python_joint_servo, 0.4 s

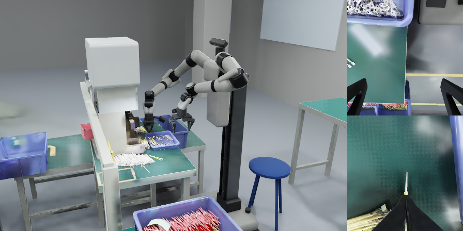R joints -33 44 -49 -98 -50 -31 -73, 422 -132 14, 1 0 -100, 34 94 0, 0. L joints -55 73 -73 -140 -7 58 -59, 310 191 139, 1 1 -100, -100 -3 -1, 89. Camera 881 1718 824, -30 -89 -34, -95 32 0
right.servo_j([-0.571, 0.774, -0.848, -1.709, -0.866, -0.540, -1.277])
right.gripper.move(0.000)
left.servo_j([-0.957, 1.267, -1.283, -2.452, -0.114, 1.019, -1.022])
left.gripper.move(0.089)

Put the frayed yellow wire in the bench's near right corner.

right.servo_j([-0.609, 0.970, -0.848, -1.834, -0.779, -0.570, -1.246])
